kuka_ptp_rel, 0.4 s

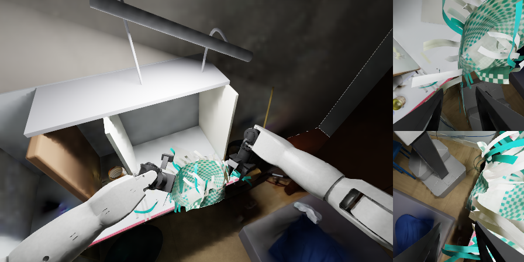R joints -42 -30 59 67 7 17 93, 535 -119 220, -48 32 -82, 69 71 -12, 48. L joints 16 49 -44 -112 94 54 -52, 486 182 266, 32 -13 -94, -29 -96 3, 48. Torso joints -60. Base. Camera 155 61 958, 67 -1 -74, -2 -100 0

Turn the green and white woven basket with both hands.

R: PTP_REL {A1 -5.01, A2 4.66, A3 8.20, A4 -8.54, A5 -2.56, A6 6.37, A7 -0.89}
R: GRIP(48.1)
L: PTP_REL {A1 11.77, A2 0.07, A3 -11.99, A4 6.60, A5 5.60, A6 -1.66, A7 1.11}
L: GRIP(49.3)
SET_base({forward 0.2, left 0.1, turn_left 0.19})
